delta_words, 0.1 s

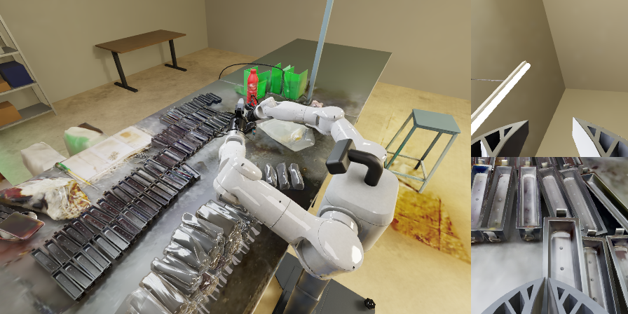R 38 745 1204, -59 63 51, 65 0 76, 3. L 26 482 943, 15 -44 89, 0 90 44, 44. Camera 819, 0 65 76, 100 0 0

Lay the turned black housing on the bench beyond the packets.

R right 0 tipaway 0 close 3 L left 25 up 5 near 6 tipaway 3 ccw 4 tipright 2 open 1
